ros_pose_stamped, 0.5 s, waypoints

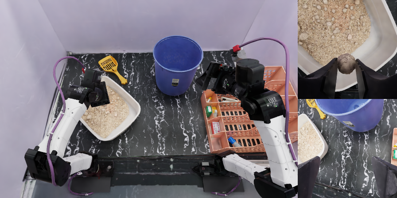R 251 -194 375, 82 31 -48, 13 -92 -38, 86. L 269 244 193, 55 0 -84, 19 -97 12, 27. Camera -182 27 972, 51 1 -86, 0 -100 -1
right_pose: {position: {x: 0.2505, y: -0.1942, z: 0.3746}, orientation: {x: -0.861, y: 0.036, z: -0.466, w: 0.201}}
right_gripper: {position: 0.0862}
left_pose: {position: {x: 0.2690, y: 0.2444, z: 0.1929}, orientation: {x: 0.953, y: 0.108, z: 0.282, w: 0.032}}
left_gripper: {position: 0.0272}

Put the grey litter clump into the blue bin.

right_pose: {position: {x: 0.2506, y: -0.1942, z: 0.3748}, orientation: {x: -0.861, y: 0.036, z: -0.467, w: 0.201}}
left_pose: {position: {x: 0.3103, y: 0.1895, z: 0.3161}, orientation: {x: 0.863, y: -0.100, z: 0.478, w: 0.131}}
left_gripper: {position: 0.0000}
